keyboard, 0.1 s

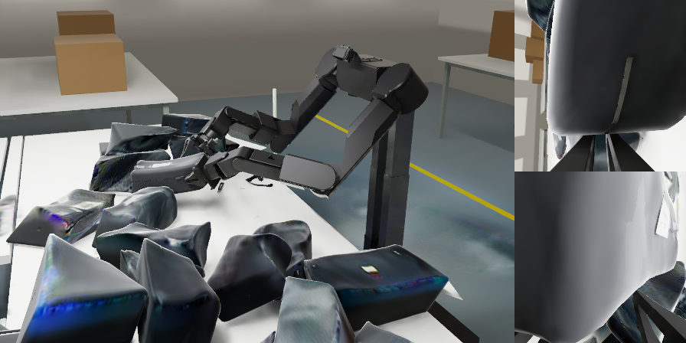R -244 662 1908, -60 67 -45, -72 -69 -7, 68. L -227 662 1736, -80 45 40, 52 85 7, 10. Camera 790, 0 34 94, 100 0 0

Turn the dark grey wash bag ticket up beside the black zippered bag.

R> a11 f14 s1 l2 L> a11 f14 s1 l2 x1
